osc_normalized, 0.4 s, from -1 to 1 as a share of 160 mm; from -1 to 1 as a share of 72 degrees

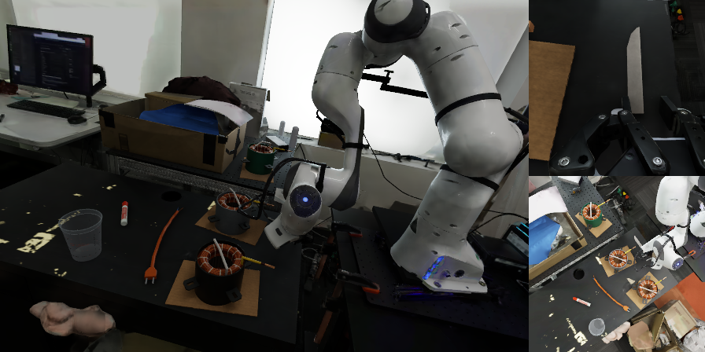R 332 -118 18, -2 -60 -80, -100 3 0, 39. Camera 406 577 572, 6 -90 -44, -98 -14 16

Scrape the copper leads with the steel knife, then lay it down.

[0.001, 0.097, 0.256, 0.000, 0.000, 0.000, 0.13]
